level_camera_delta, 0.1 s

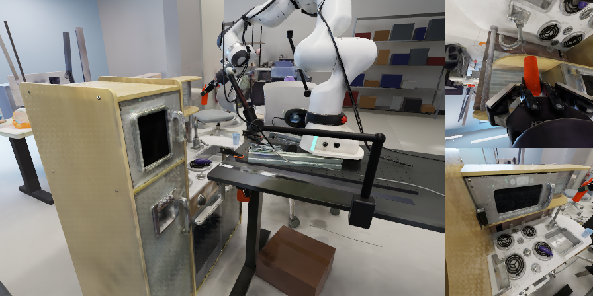R -104 183 1323, -76 65 6, -9 -1 -100, 33. Camera 523, 0 36 93, 100 1 0

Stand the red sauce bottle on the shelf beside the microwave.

R451514516501506498467
